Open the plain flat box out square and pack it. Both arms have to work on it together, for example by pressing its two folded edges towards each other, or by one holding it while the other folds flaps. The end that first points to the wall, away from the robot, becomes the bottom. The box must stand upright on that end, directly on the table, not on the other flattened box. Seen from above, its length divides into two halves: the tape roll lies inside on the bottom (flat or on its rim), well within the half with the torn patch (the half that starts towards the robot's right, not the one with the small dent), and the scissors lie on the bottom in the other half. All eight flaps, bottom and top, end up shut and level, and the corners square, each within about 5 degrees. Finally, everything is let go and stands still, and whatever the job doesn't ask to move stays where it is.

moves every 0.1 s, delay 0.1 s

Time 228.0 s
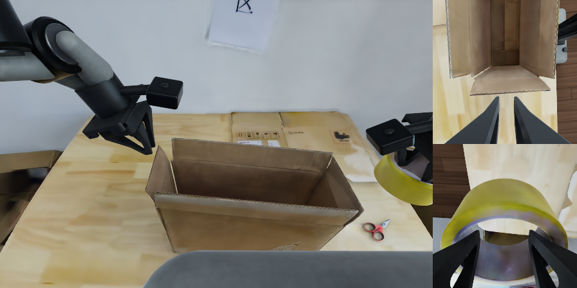C547 R584578302508599493505507600049e607505225 L468576314536593496490500400014e423501233

R464487505501505498518 L473501502500499491500
R467490505502501498518 L477502500499499493500
R468490505502500498518 L479503500499499493500
R465492504501500498518 L478502501499500492500
R460494505501498497518 L473503502499499491500
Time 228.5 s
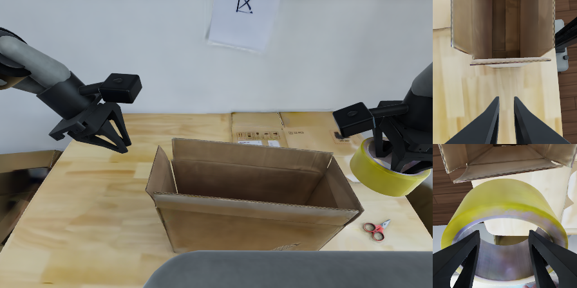C547 R569576304510599492512507599049e608505237 L456578314548588495489501401014e421504231

R472495504502498498518 L484501501499498494500
R473496504502498498518 L490499501499499495500
R470497505502500498518e484490535 L491498502500500495500
R461499505501498498518e479489543 L486499504500499495500
R474496506503499498518 L491500501499499496500
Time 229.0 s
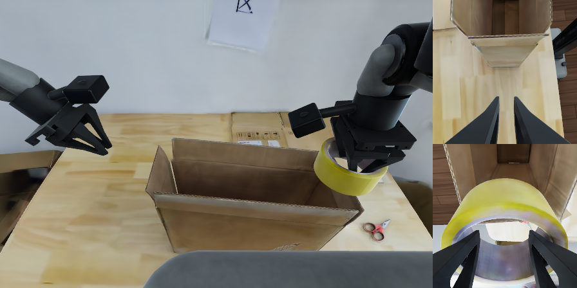C547 R553577304513599490510509599049e604503255 L448579315555583494490500400014e420505232

R479497505502499498518 L497497501
R481499504502500498518 L500496501
R480501504501499499518 L500496502
R484501502501500499518e485494515 L500496502
R489499503501501499518e486491509 L501496502
